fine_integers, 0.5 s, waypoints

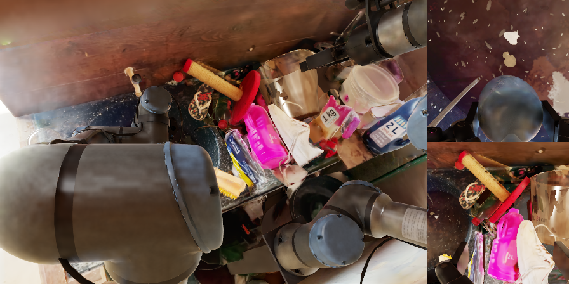R 368 -362 411, 48 1 -88, 1 -100 -1, 88. L 552 26 -37, 21 14 -97, -85 51 -11, 64. Camera 101 120 794, 36 -36 -86, -42 -89 20
36803,-36200,41129,-30310,-63,-7809,8759,55159,2614,-3689,-14345,25000,217,6383

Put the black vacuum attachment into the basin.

36804,-36200,41132,-30310,-63,-7810,8760,54082,4486,-11110,-14353,25040,254,2329
